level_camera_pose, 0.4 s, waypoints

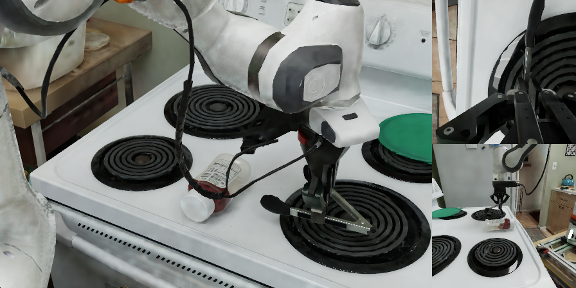R 160 627 798, 2 100 -1, 39 0 92, 10. Camera 687, 0 53 85, 100 0 0
R540657449502600499539500592010

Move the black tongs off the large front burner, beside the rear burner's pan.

R540654452500600500538500593000
